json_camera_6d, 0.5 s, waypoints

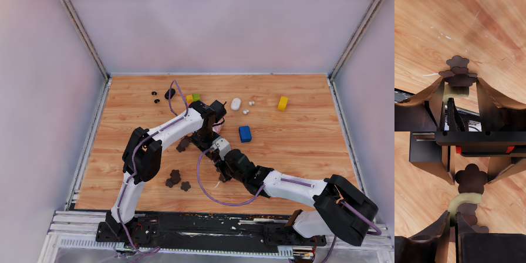R 85 134 967, -50 -19 85, 74 -60 30, 9. L 64 86 997, 10 52 85, 74 -61 29, 40. Camera 973, -5 -51 -86
{"right": {"position": [0.085, 0.134, 0.967], "rotation": [-0.446, -0.778, -0.442, 0.744, -0.597, 0.300], "gripper": 0.009}, "left": {"position": [0.064, 0.086, 0.997], "rotation": [-0.669, -0.594, 0.448, 0.736, -0.614, 0.286], "gripper": 0.040}}

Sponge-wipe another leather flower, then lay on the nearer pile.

{"right": {"position": [0.091, 0.130, 0.969], "rotation": [-0.439, -0.785, -0.437, 0.760, -0.584, 0.285], "gripper": 0.000}, "left": {"position": [0.064, 0.091, 0.994], "rotation": [-0.666, -0.588, 0.459, 0.740, -0.600, 0.305], "gripper": 0.027}}
